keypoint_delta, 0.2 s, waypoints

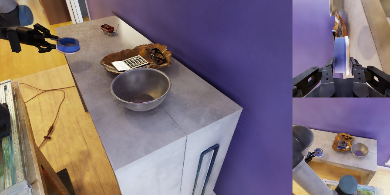R -423 336 810, 96 24 -12, -24 97 2, 30. Camera 440, -4 64 77, 100 6 0

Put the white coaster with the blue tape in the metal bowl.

R500487499493530500507471500
